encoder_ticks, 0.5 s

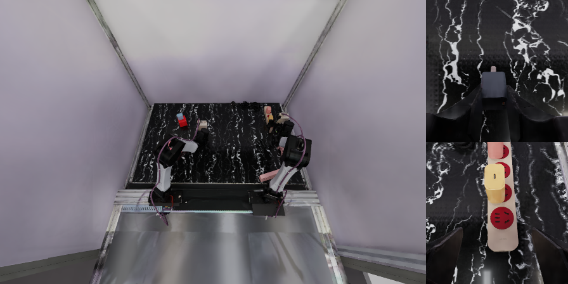R joints -19 110 52 35 -17 -6, 488 -421 76, 93 -1 -36, -1 -100 -1, 86. L joints -35 118 57 28 -31 -18, 448 94 28, 89 1 -45, 1 -100 -1, 27. Camera -168 -2 964, 50 2 -86, 1 -100 -2
1834,3299,2643,2449,1859,1975,86,1651,3385,2700,2365,1696,1848,27

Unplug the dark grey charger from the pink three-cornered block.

1830,3377,2704,2461,1843,1967,88,1648,3367,2694,2352,1694,1846,50
